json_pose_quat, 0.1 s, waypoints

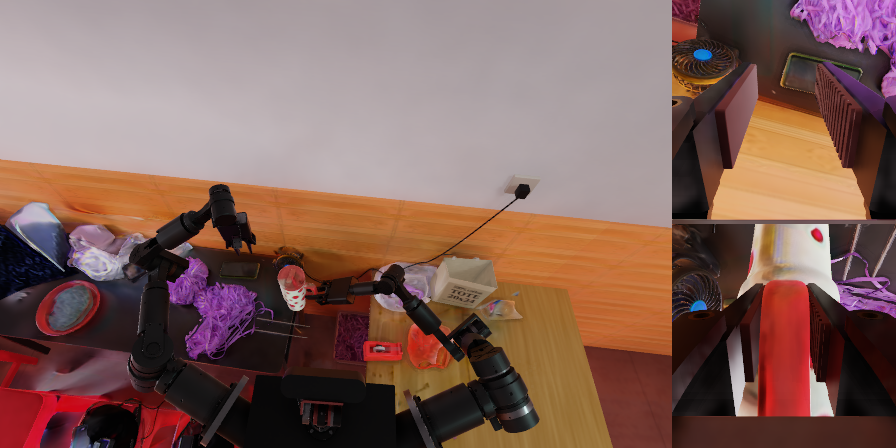R 406 91 161, 16 73 -66, -98 20 -1, 21. L 482 333 339, 7 1 -100, -25 97 -1, 36. Camera -146 -12 1464, 57 1 -82, 6 -100 3
{"right": {"position": [0.406, 0.091, 0.161], "rotation": [0.321, -0.577, 0.706, 0.257], "gripper": 0.021}, "left": {"position": [0.482, 0.333, 0.339], "rotation": [0.034, -0.124, 0.992, 0.001], "gripper": 0.036}}

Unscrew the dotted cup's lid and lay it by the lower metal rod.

{"right": {"position": [0.411, 0.130, 0.164], "rotation": [0.328, -0.553, 0.723, 0.251], "gripper": 0.009}, "left": {"position": [0.476, 0.322, 0.340], "rotation": [0.059, -0.056, 0.997, 0.003], "gripper": 0.038}}
